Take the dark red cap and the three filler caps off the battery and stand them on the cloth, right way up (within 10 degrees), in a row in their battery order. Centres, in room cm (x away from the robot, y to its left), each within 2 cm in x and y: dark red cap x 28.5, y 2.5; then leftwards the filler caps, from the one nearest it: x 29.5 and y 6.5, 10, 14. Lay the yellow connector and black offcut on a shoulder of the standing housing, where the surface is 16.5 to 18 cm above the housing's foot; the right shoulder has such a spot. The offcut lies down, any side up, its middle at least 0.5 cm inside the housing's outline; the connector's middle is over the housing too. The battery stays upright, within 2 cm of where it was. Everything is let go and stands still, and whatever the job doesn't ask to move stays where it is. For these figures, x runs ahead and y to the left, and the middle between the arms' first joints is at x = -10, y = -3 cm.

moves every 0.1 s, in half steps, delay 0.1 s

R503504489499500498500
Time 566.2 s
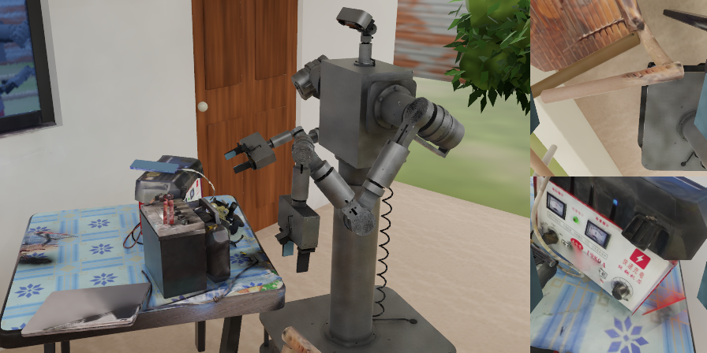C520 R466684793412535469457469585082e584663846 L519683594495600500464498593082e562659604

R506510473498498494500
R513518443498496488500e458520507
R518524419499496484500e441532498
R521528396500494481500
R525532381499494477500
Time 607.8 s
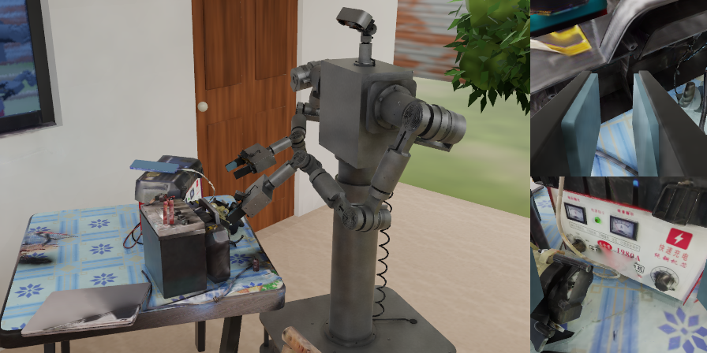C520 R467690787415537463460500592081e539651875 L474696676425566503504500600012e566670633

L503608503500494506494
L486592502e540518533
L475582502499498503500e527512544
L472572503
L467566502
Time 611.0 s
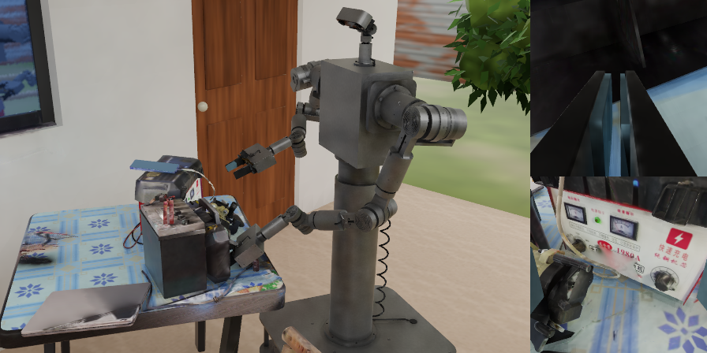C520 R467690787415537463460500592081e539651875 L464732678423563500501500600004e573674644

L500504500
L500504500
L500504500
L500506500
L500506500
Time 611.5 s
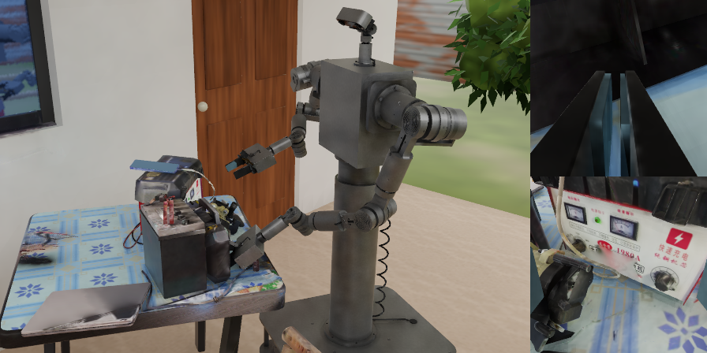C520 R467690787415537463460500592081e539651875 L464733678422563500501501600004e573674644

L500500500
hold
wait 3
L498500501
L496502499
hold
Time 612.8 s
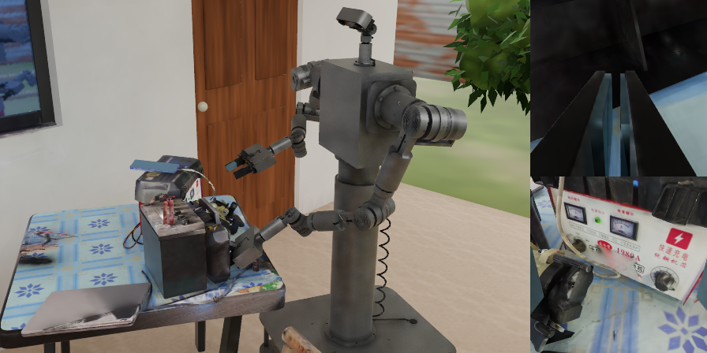C520 R467690787415537463460500592081e539651875 L463733678422563501501500600004e572674644

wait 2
L498498501
L497496499
L497498499
L497500499
L496498499
L497500497
L497500497
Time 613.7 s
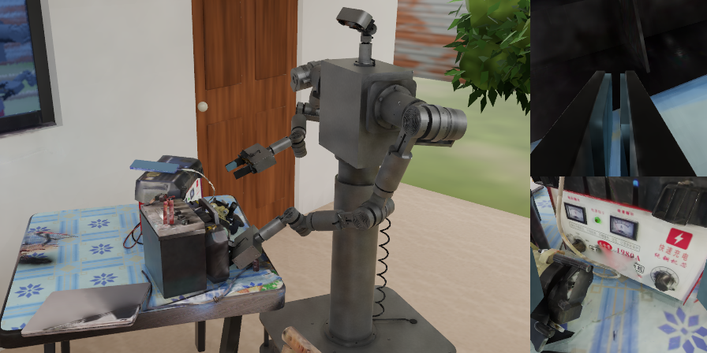C520 R467690787415537463460500592081e539651875 L462733677422563501501500600004e571673644

L496500499
L496500499
hold
L497500499
L497500497
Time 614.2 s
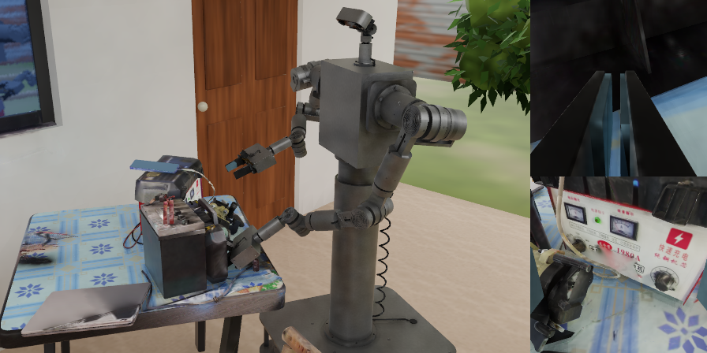C520 R467690787415537463460500592081e539651875 L461733677422563501501501600004e570673644

hold
hold
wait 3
L498500501
L496500499
L496500499
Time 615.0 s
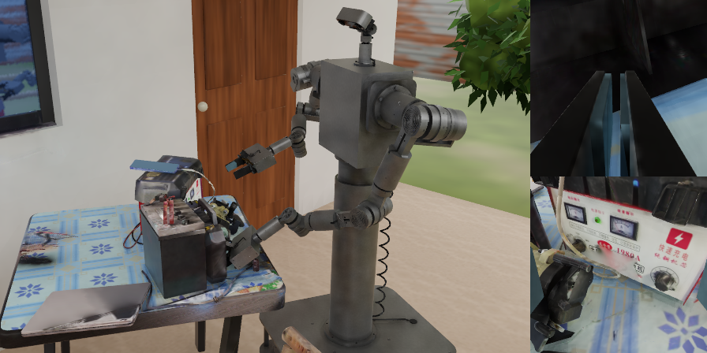C520 R467690787415537463460500592081e539651875 L461732677422563501501500600003e570673644

L497500499
L497500499
L497500499
L497500499
L497500499
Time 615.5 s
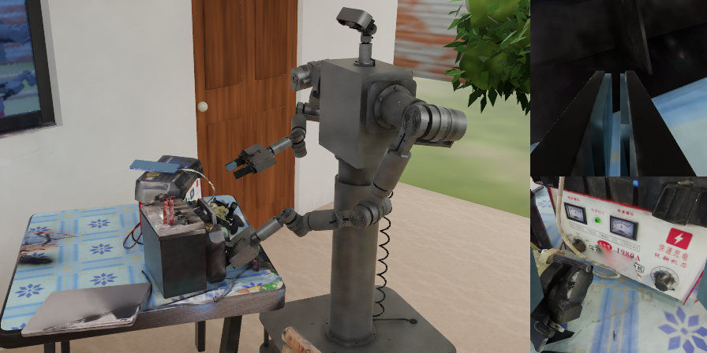C520 R467690787415537463460500592081e539651875 L460732677422563501501500600003e569672644

hold
hold
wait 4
L511494503
L523486505
L542466507504496499500
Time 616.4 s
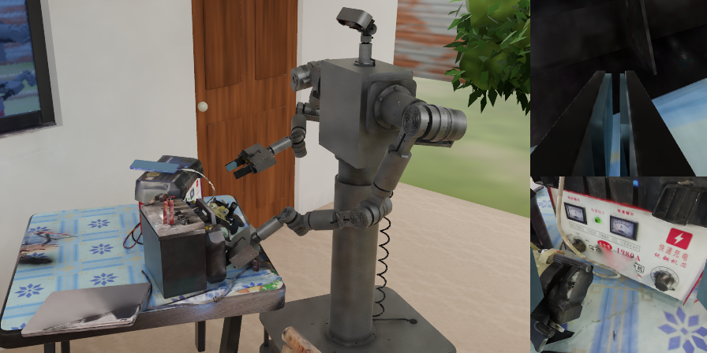C520 R467690787415537463460500592081e539651875 L462731676422563500500500600003e572673644

L553446508508492498500
L554422506519482494500
L551398501527472491500
L535390504537462490500
L522390503543456490500
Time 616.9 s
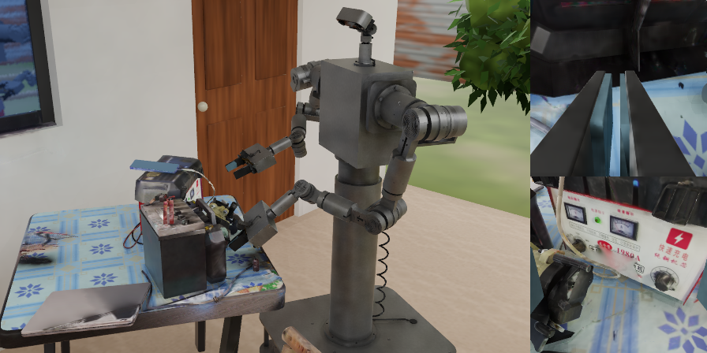C520 R467690787415537463460500592081e539651875 L475708676427569496477482596003e577676647

L507402502544454488500
L495414504544452488500e405458474
L484416501541454491500
L479422499541454489500
L473434502542454488500e408432462
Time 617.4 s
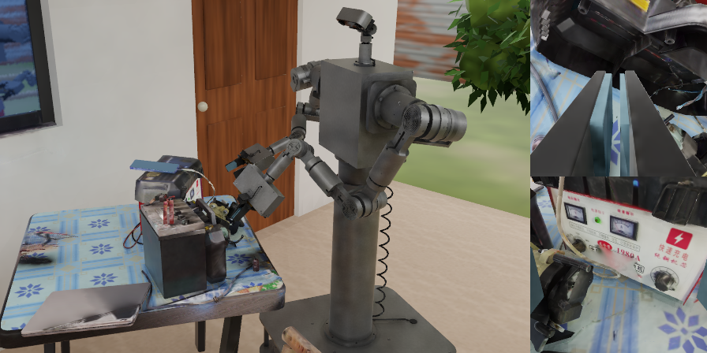C520 R467690787415537463460500592081e539651875 L475685677440580497434453559003e561665649

L465442501541454491500
L458456499541452489500
L455468504542452488500
L447480505541454489500
L439492505540454487500e455434472
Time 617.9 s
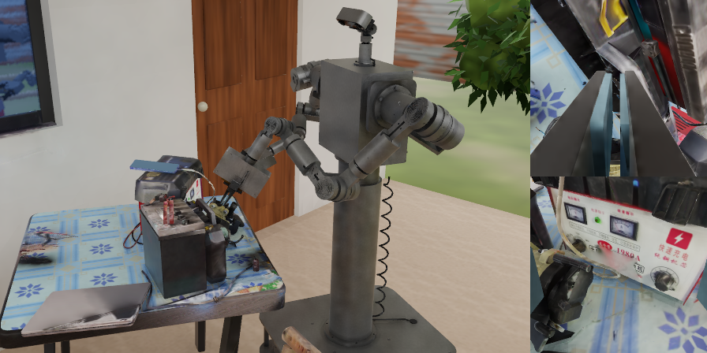C520 R467690787415537463460500592081e539651875 L464676678449586506414449501003e543648642

L442498504538456488500e463440476
L446500501532460490500
L455512504525472492500
L463518508520480496500
L473528507510488497500
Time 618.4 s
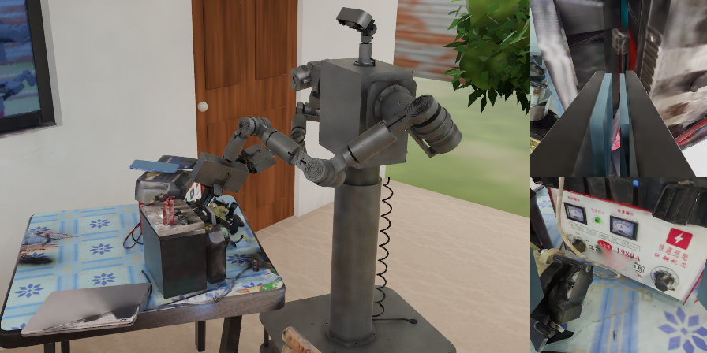C520 R467690787415537463460500592081e539651875 L450679680453587516417463459003e536636639

L479534507
L485530505
L489524504
L494512502
hold
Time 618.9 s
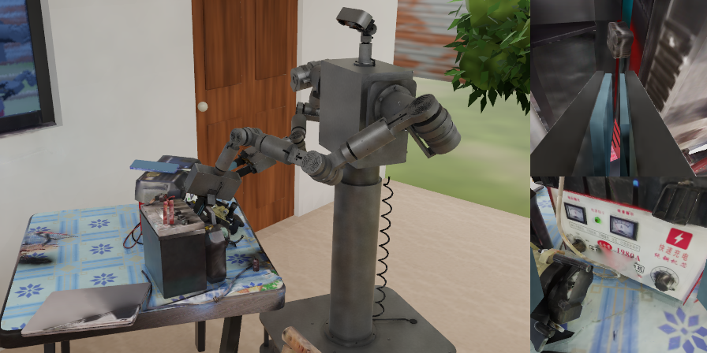C520 R467690787415537463460500592081e539651875 L446686681454587516417464457003e534632639

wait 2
L501502502
L499504503
L498504501
L498504501
L498504501
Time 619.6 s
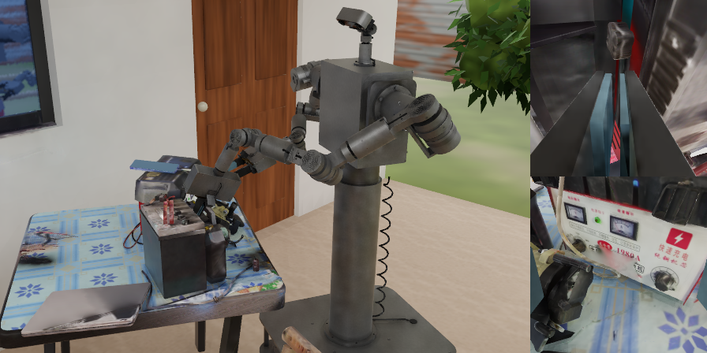C520 R467690787415537463460500592081e539651875 L446686682454587516417464457003e534631639

L498504501
hold
L498502501
L499504503
L499504503
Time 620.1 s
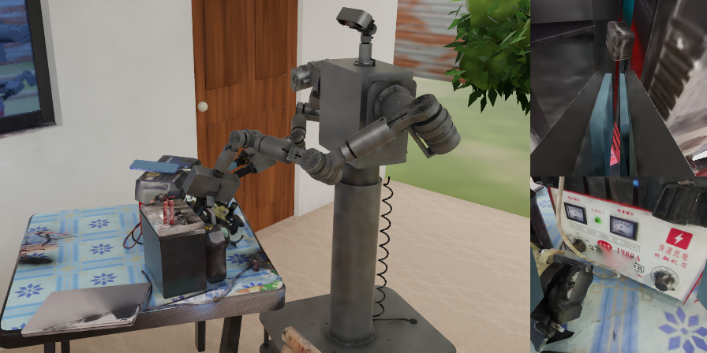C520 R467690787415537463460500592081e539651875 L445687682454587516417464457003e534630639

L498504501
L498504501
L497504503
L496504501
hold
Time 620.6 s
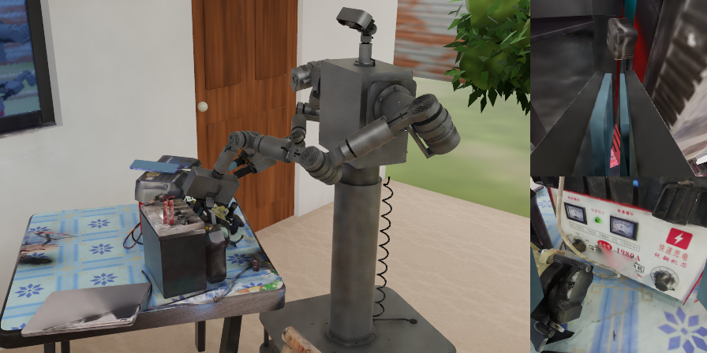C520 R467690787415537463460500592081e539651875 L444688682454587516417464457003e533629639

L500502500502498499496
L499504503
L499504503
L498502501
L498504501
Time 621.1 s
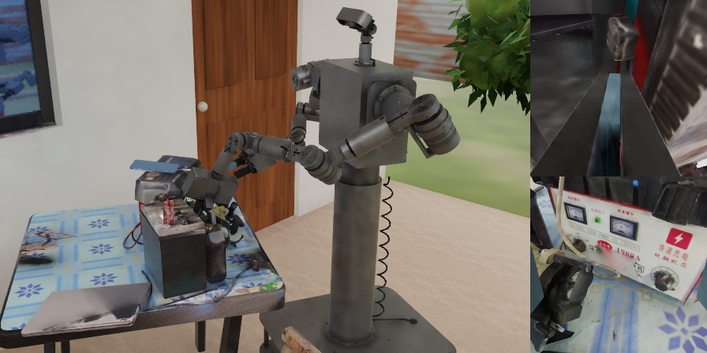C520 R467690787415537463460500592081e539651875 L444689683454587516417464456000e533628639

L498504501
L499504503
L498504501
L498504501
L498504501
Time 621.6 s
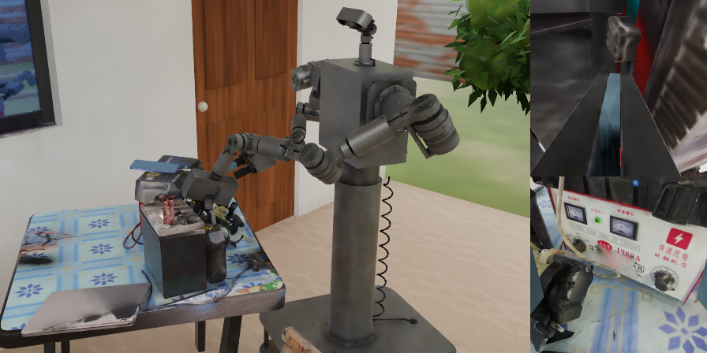C520 R467690787415537463460500592081e539651875 L444690683454587516417464456000e532627639

L498502501
L499504503
L498504501
L498502501
L498502501
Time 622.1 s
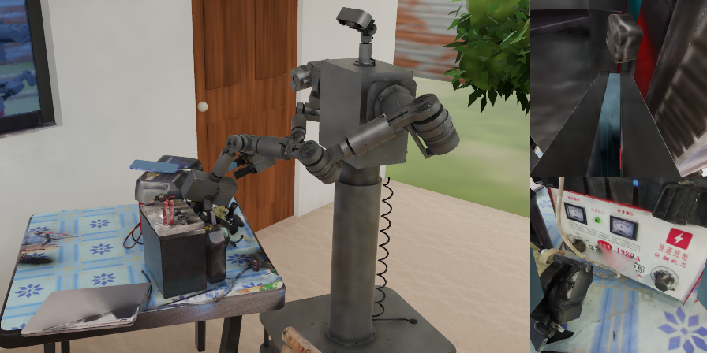C520 R467690787415537463460500592081e539651875 L443691683454587516417464456000e532625640

L498504501
L498506501
L497504499
L498502501
L498502501
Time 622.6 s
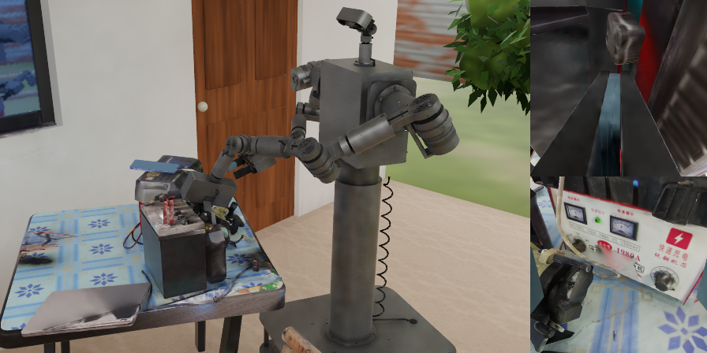C520 R467690787415537463460500592081e539651875 L443692684454587516417464456000e531624640

L498504501
L498506501
L498506501
L496504501
L496504501
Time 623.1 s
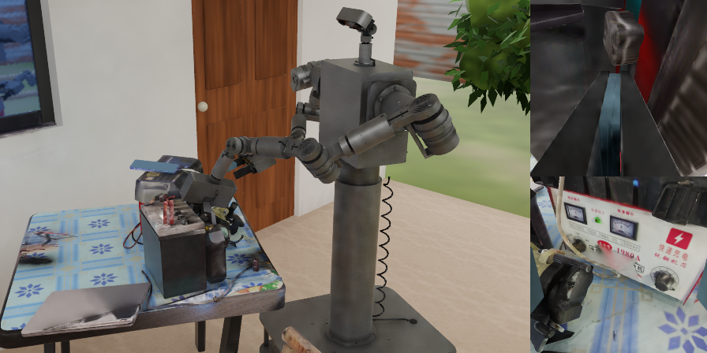C520 R467690787415537463460500592081e539651875 L442692684453587517418464456000e531624640

L499504503
L499504503
hold
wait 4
L501500497500500500500
L501500496
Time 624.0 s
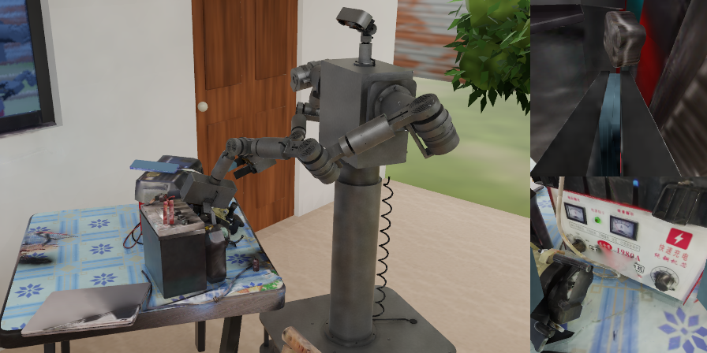C520 R467690787415537463460500592081e539651875 L442692684453586517418464456000e532625640

L501500496
L503500497e506520500
L503500495e507522502
hold
hold
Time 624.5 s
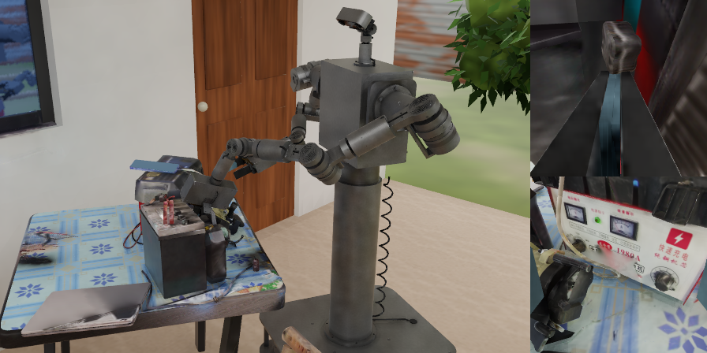C520 R467690787415537463460500592081e539651875 L443693683453587517418464456000e532627640

hold
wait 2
L501500497
hold
L501500497
hold
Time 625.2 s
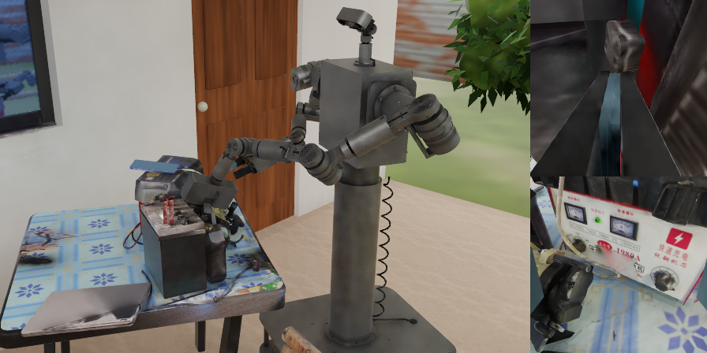C520 R467690787415537463460500592081e539651875 L443693683453587517418464456000e533628639

Le503510503
Le504510505
hold
hold
hold
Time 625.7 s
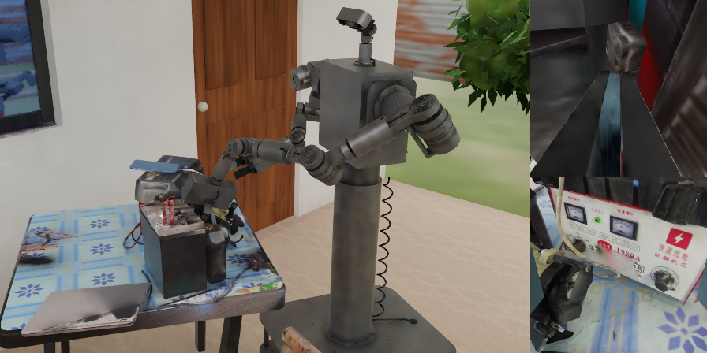C520 R467690787415537463460500592081e539651875 L443693682453587517418464456000e533628640

hold
hold
hold
hold
hold
